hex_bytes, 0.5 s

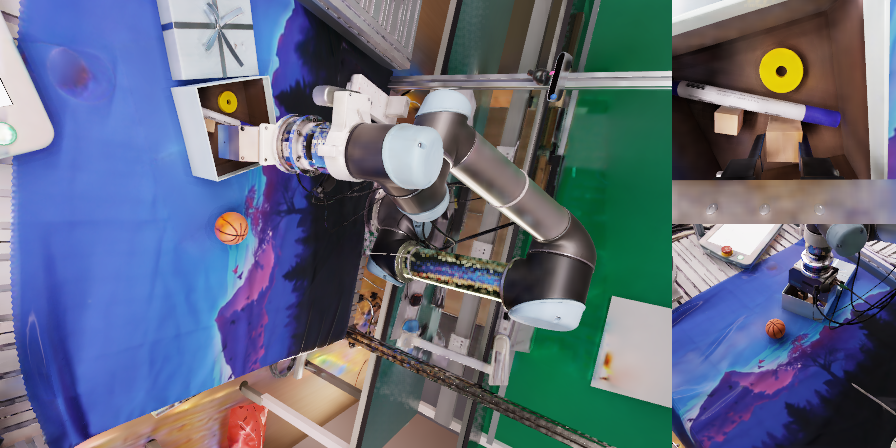R 420 555 -73, 1 100 0, 99 -1 -11, 29. Camera 579, 75 58 -33, 61 -79 0

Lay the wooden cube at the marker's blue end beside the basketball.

7F37FB4DC800800800CE3
